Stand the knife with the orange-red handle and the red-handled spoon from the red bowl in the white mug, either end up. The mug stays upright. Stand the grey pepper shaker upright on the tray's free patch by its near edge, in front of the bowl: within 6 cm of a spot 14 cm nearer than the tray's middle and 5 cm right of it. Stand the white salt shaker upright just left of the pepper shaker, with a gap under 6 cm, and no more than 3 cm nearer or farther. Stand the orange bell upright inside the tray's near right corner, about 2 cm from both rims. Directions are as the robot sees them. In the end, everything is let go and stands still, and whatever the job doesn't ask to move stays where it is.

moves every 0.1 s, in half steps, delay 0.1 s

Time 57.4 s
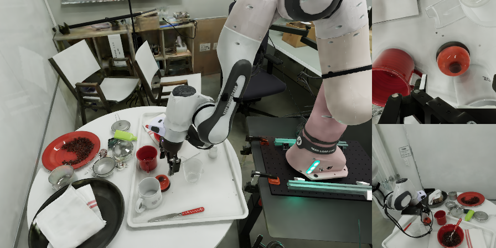C541 R477673375477597490541500409083e567528397

R484552488
R486546488
R488544487
R488542487
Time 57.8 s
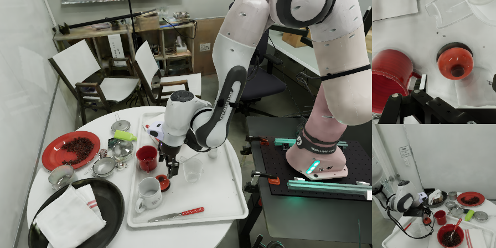C541 R476677375477597490542500409083e563531397

R489542485
R491536486
R492532488
R492526488
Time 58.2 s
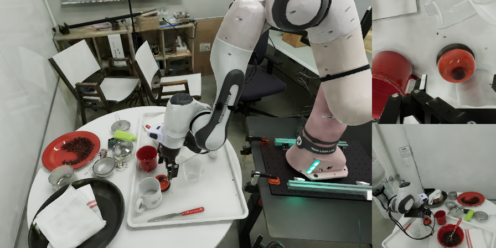C541 R476680375477597490542500409083e562533397

R494524489
R494522489
R495524488
R495522488
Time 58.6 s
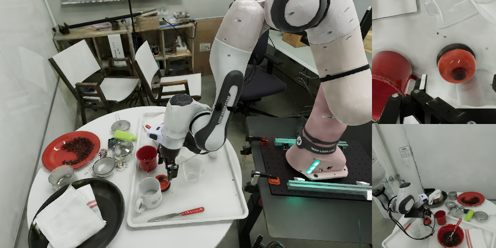C541 R475680374477597490543501410083e561534396

R497516492
R495508496
hold
R499496502
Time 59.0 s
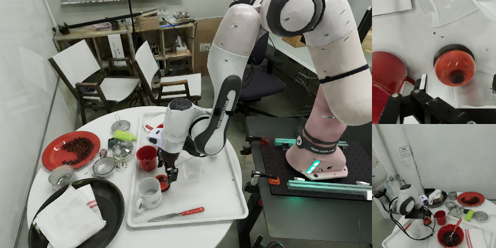C541 R475683373477597489543500410083e559536396

R502496501
R504496501
R504496501
R504496501
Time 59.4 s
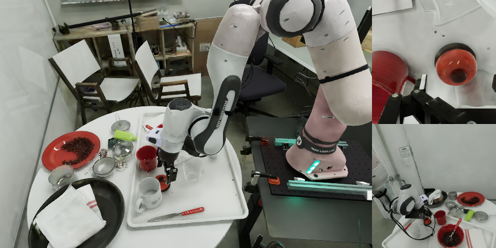C541 R474683373476597489543500410083e559536396

R504496501
R504496501
R504496501
R504496501
R504496501
R504496501
R504496501
R504496501
R504498501
R504498501
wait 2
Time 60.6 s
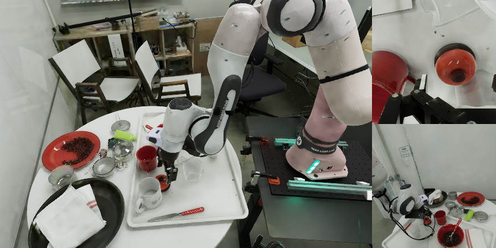C541 R475683373476597489543500410083e559536396

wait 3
R500512500
R498526499
R495538496
R491548495
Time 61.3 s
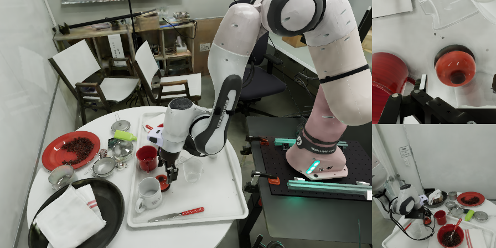C541 R475683373477597490542500409083e559536396

R488548492
R481546488
R475542489
R472540489
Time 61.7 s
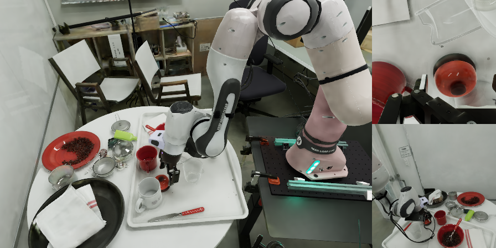C541 R477687374478597490542500409083e557538396

R474538490
R474536490
R474536490
R475534492
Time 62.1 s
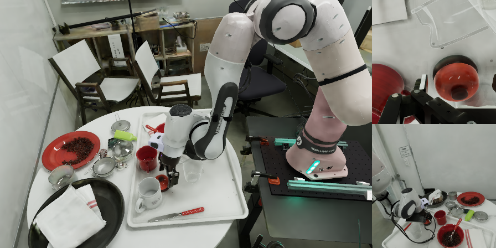C541 R476690373478597490542500409083e555540395

R475532492
R477528493
R478524491
R480522493
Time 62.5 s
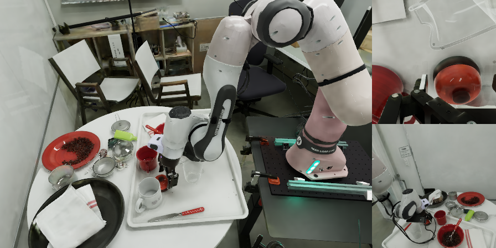C541 R475692373478597489542500409083e554542395

R480520493
R484518494
R488514495
R494508498
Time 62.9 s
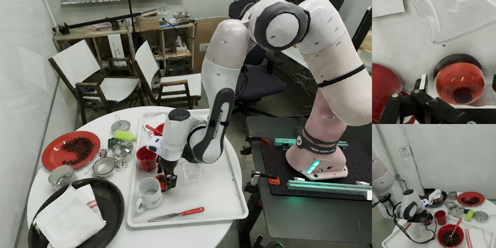C541 R474694372477597489543500410083e553544394

hold
hold
R502494501498500499495
R502494501498500499495
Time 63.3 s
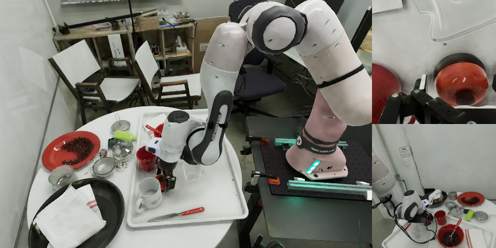C541 R473695372476597489543500410082e552545394

R504496501
R504496501
R504496501
R506496500
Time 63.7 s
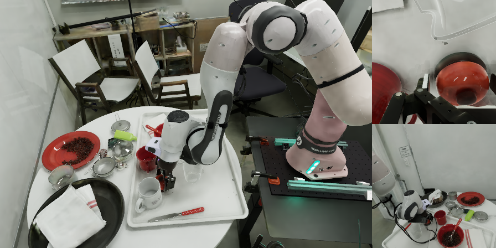C541 R472695372476597489542500409077e552545394

R506496500
R507498498
R507498498
R506498500
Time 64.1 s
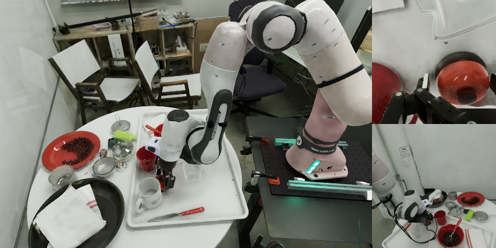C541 R472694372476597489542499409077e552545395

R506498500501498498460
R504498501500498500460
R503498503502500501460
R503498503502500501460
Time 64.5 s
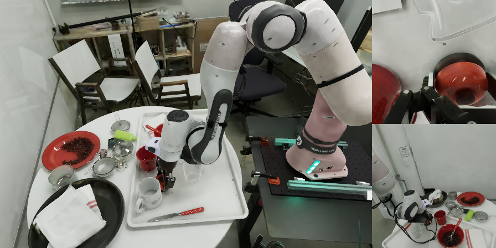C541 R473695372477597488542499409066e552545395

R502498501502500501460
R502498501502500501460
hold
hold
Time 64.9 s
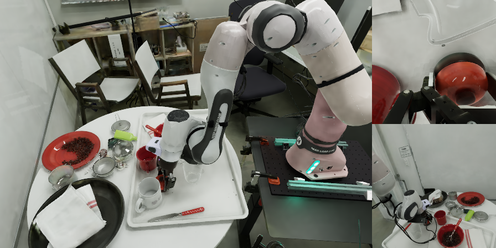C541 R473694372477597488542499409065e552545395

R497498503
R496498502
R496498499
hold
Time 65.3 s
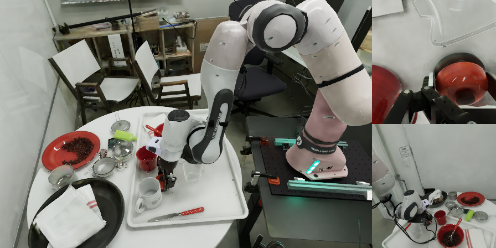C541 R473694372477597489542500409065e552544395

hold
hold
hold
hold
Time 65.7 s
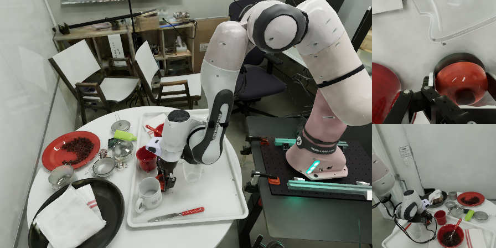C541 R473694372477597489543500410065e552544394

R503488503
R505474507
R506452508
R509434508
R512408508
R515388508
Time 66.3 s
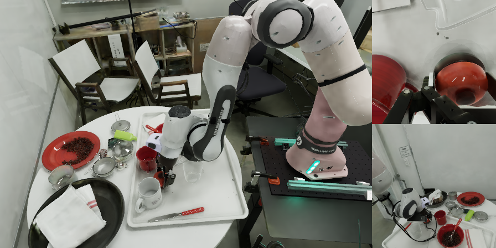C541 R472688373475596490542501409065e555540395

R529372531
R545364555500498494490
R557392577500508494490
R565424589500520494490
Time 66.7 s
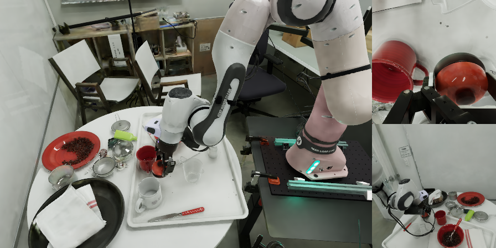C541 R474672377475596489541500409065e565530398

R554460566501518496490
R552484559498520496490
R548494558498524496490
R546498569498530499490
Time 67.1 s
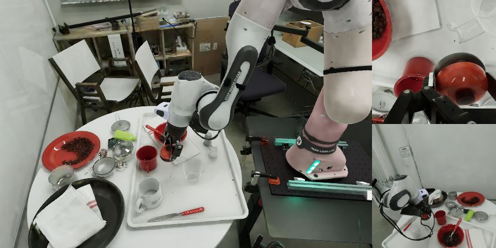C541 R482665389476597492532501405065e575523400

R543500581499532502490
R544502586499532502490
R545502588499530502490
R533500569499524502490
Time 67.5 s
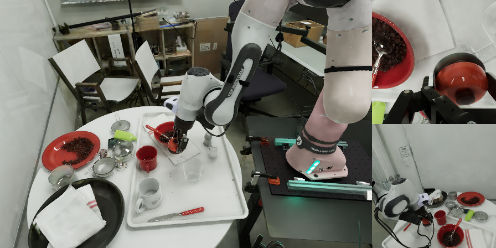C541 R489667400476597496518500402065e578521402

R533500566499524502490
R533500569499526502490
R536502577499528502490
R530500566499524502490
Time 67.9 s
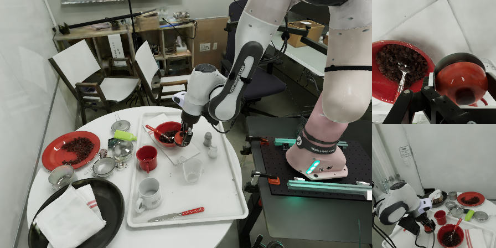C541 R495668411475597499507500400065e580520404

R531502567499524502490
R531502570499524502490
R536504577499526502490
R530502566499522502490
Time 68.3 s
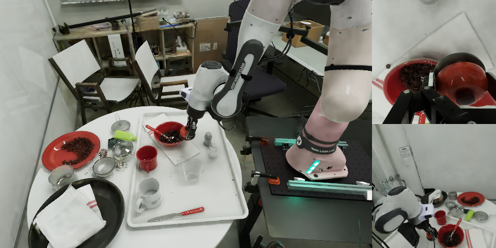C541 R501670422476597501496500400065e582520406

R530502569499524502490
R530504572500524503490
R535504579500526503490
R528504565499522502490
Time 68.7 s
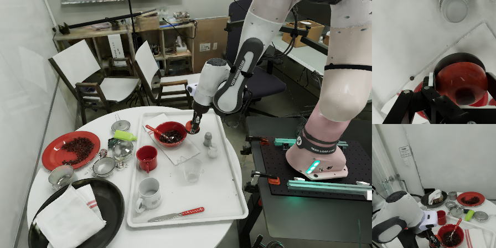C541 R507671433476597505485501401065e584520409

R528506568497524503490
R530508572497524503490
R534510580497528503490
R527512569499522502490
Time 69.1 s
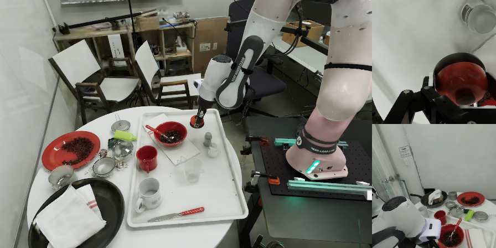C541 R514671444476597507474501404065e586520412

R527516569499524502490
R526520571497526503490
R529522579497530503490
R520522565497524503490
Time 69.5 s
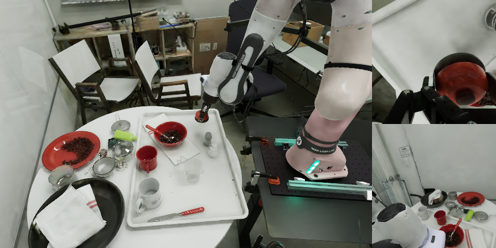C541 R520672454477597511462501407065e588520415

R519528570497530503490
R516534575497538503490
R505532561497532503490
R505550561499522502490
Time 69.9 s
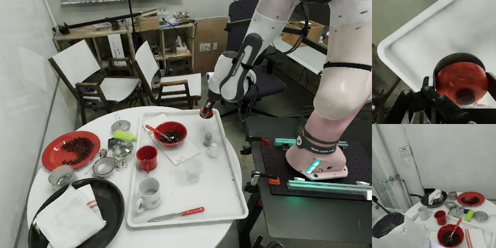C541 R527674464479597514449501414065e588522418

R502562555499512502490
R502572555497506500490
R501572554
R496558544
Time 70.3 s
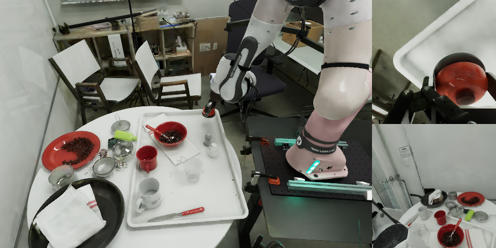C541 R530679470480597515443501418065e586525423

R491554535
R486552525
R484550518
R485548517
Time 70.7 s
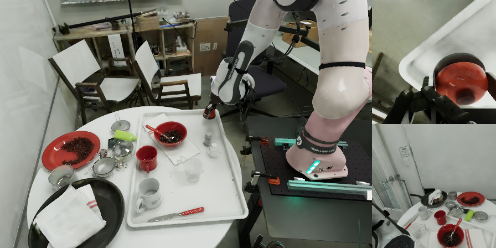C541 R532685474480597515441501419065e584530428

R485546517
R485542517
R487534515
R485534514
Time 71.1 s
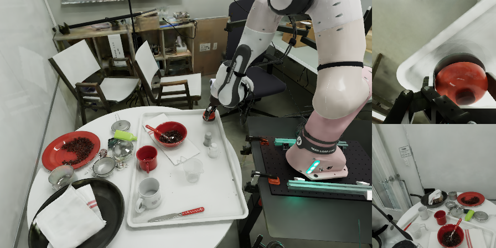C541 R532689474480597515441500419065e583533430

R487534512
R487534512
R487532512
R485526511
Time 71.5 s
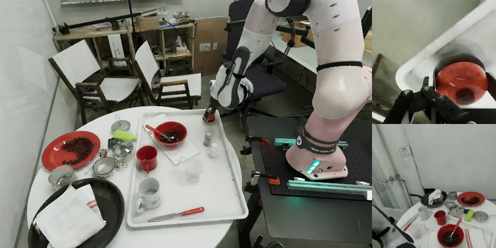C541 R532691474480597515441500419065e582535431

R485522511
R485520511
R486518509
R486518509
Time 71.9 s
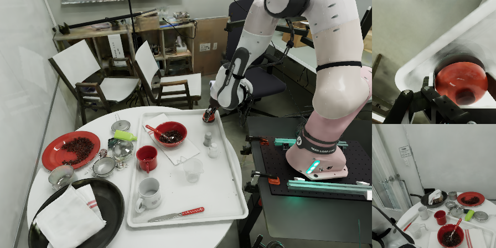C541 R531692475480597515441500419065e581536432

R489518509
R493514508
R496510505
R499502502
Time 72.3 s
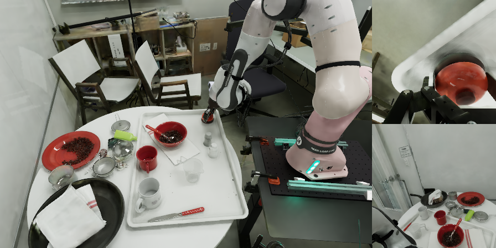C541 R530694476480597515443500418065e581537433

hold
R498494496
R500494494
R500494494
R500496494
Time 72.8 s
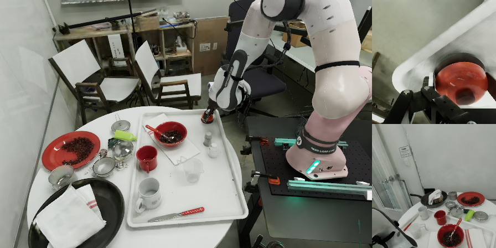C541 R530695476480597514443500418065e580538434

R501496496
R503496497
R503496497
R504496498
R503496497
R503496497
R503496497
R503496497
R501496498
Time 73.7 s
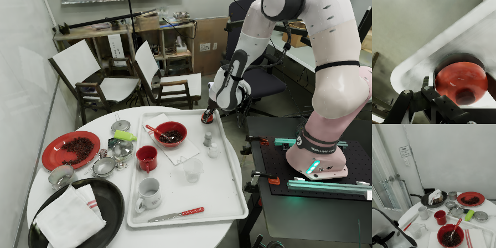C541 R530694476479597514443500418065e581538434

hold
hold
hold
hold
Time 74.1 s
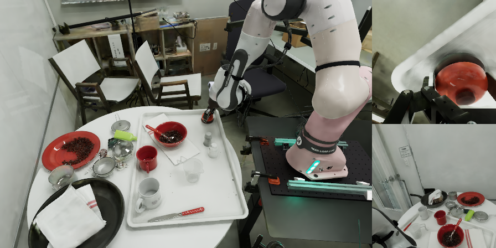C541 R530694476479597514443500418065e581538434

hold
R500502500500500500518
R500502500500500500518
R500502500500500500518
R500500500500500500512
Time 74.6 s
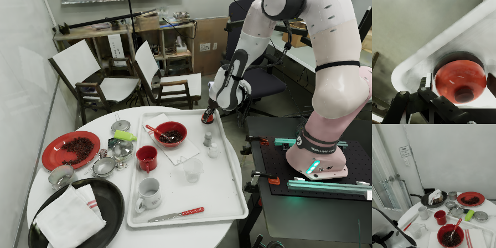C541 R530694476479597514443500418075e581538434

hold
hold
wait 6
R507468495
R512436492
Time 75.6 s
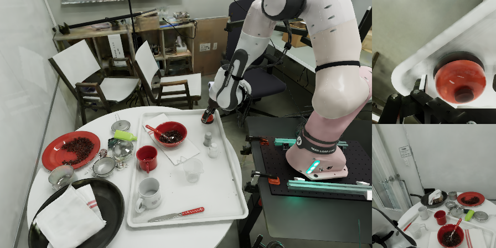C541 R530694476479597514443500418083e581537433

R498398485
R482370479
R458384466497498495495
R442406457494496489495
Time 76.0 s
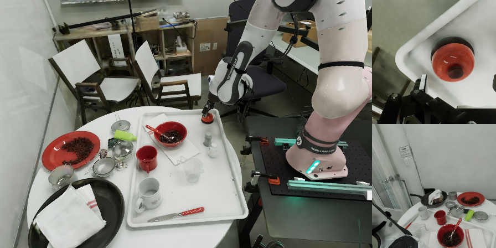C541 R528682475478596515444500417082e585530428

R438436456492496488500
R426462454492494485494
R417480461490492484494
R410490466490490481495
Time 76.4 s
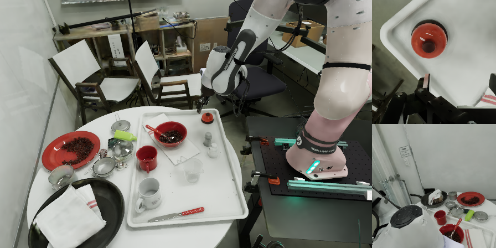C541 R519671468482598511449501414074e587523418

R431496482495494485500
R428500485496494486495
R424508484495494485495
R412512482496494483500
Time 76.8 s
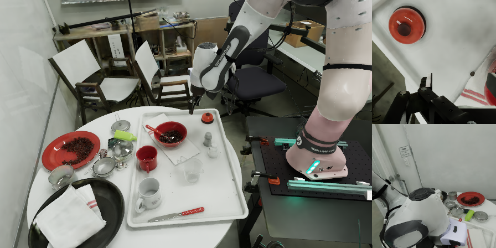C541 R508668462488599507455500411069e583523415

R427516489496496486500
R423516488496496486495
R420518485498494485495
R408516480496494483500
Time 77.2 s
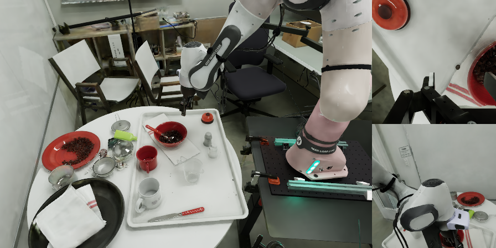C541 R498667457493600503459500409063e579525414

R421516487499496486500
R418516484499496486495
R415518481498494485495
R405516478496492483500
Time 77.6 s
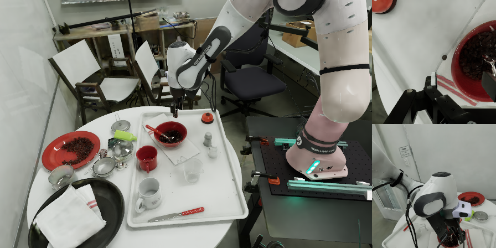C541 R488667453498600501464500407058e573529414

R421518487499496486500
R417520486499496486494
R417520483498494485494
R405518478499492483500
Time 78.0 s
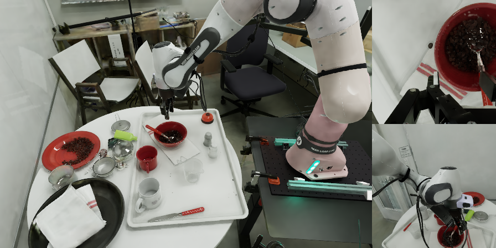C541 R478666448503600498468499405053e567534414

R421520484499496486500
R421522487501496487495
R428524488501496487495
R430522489501496487500
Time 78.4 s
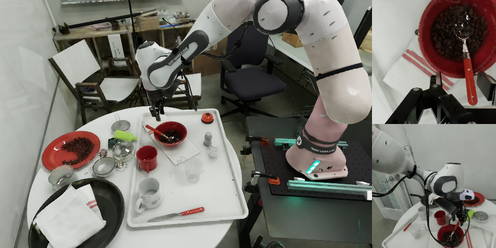C541 R468665444508600496473499404047e561541413

R434522490501496487500
R443522492502496489500
R452524497504498490500
R462530501502498491500
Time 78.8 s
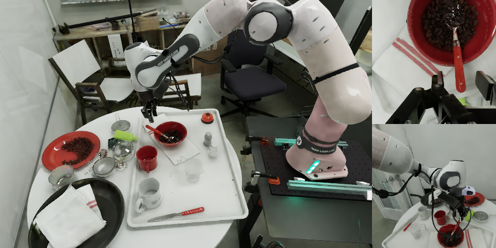C541 R460664441512599495476498403045e556548413

R470534503502500491500
R476536503504500493500
R477536501504500493500
R479536500504498493500
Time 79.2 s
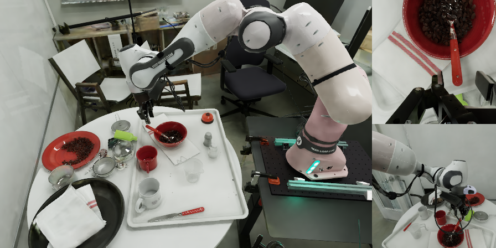C541 R456666440514599494476497403045e553553413

R479534500504498493500
R485530502505498494500
R489526504504500495500
R495524506504500495500
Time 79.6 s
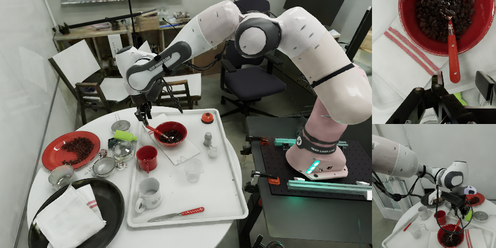C541 R454668439515599494477497403045e551556413

R498520506504500495500
R498520506505500494500
R499520504505500494500
R497520503504500495500
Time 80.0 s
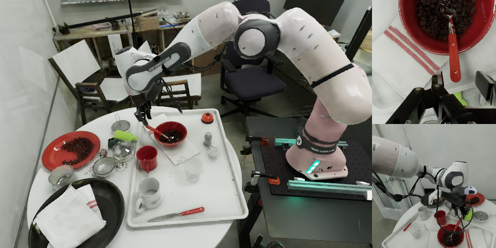C541 R454668439516599494477498403045e550558413

R497516503
R497508503
R499500504
R502496504
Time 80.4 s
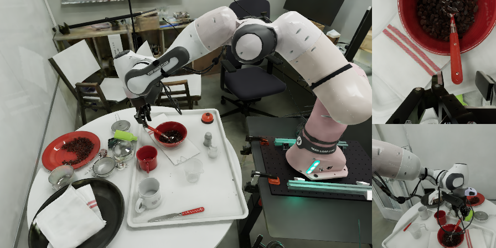C541 R453671439517598495478499402045e549560413

R503494503
R504496501
R506498500
R504498498
